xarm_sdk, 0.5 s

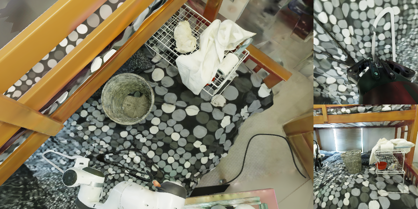R 289 703 36, 1 2 -100, -57 82 1, 14. Camera 310 311 1411, 25 -2 -97, -8 -100 0
arm.set_servo_cartesian([288.7, 703.1, 36.1, 179.3, 1.1, -145.3])
arm.set_gripper_position(137)

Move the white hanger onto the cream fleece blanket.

arm.set_servo_cartesian([278.5, 713.0, 32.2, 177.9, -0.6, -144.9])
arm.set_gripper_position(0)
